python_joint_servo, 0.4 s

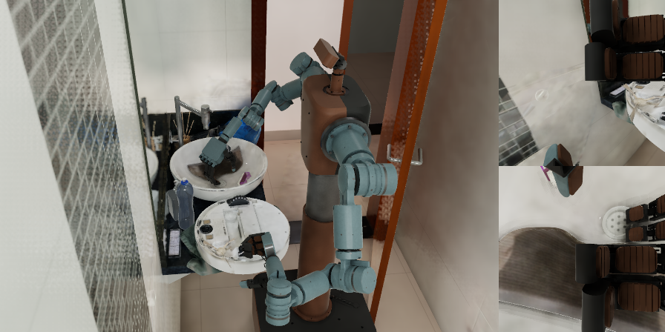R joints 133 -49 11 101 15 -34 -130, 377 -273 59, -55 -17 -82, -82 -8 56, 73, tips -75 -64 115, -93 -150 119, -69 -161 116, -14 -82 62, 5 -92 53. L joints -94 -52 -126 80 -104 -131 -16, 365 421 186, 94 1 -33, 1 -100 -1, 147, tips -81 47 121, -118 210 87, -92 222 82, -12 82 61, 8 92 53. Camera 464 1496 1307, -9 -82 -56, -99 11 0
right.servo_j([2.319, -0.860, 0.198, 1.759, 0.261, -0.595, -2.273])
right.gripper.move(0.073)
right.move_thumb(-0.075, -0.064, 0.115)
right.move_index(-0.093, -0.150, 0.119)
right.move_middle(-0.069, -0.161, 0.116)
right.move_ring(-0.014, -0.082, 0.062)
right.move_little(0.005, -0.092, 0.053)
left.servo_j([-1.633, -0.901, -2.198, 1.402, -1.817, -2.281, -0.272])
left.gripper.move(0.147)
left.move_thumb(-0.081, 0.047, 0.121)
left.move_index(-0.118, 0.210, 0.087)
left.move_middle(-0.092, 0.222, 0.082)
left.move_ring(-0.012, 0.082, 0.061)
left.move_little(0.008, 0.092, 0.053)

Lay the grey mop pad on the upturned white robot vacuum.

right.servo_j([2.058, -1.110, 0.352, 1.747, -0.342, -1.070, -1.921])
right.gripper.move(0.076)
right.move_thumb(-0.075, -0.065, 0.115)
right.move_index(-0.093, -0.149, 0.119)
right.move_middle(-0.069, -0.160, 0.116)
left.gripper.move(0.146)
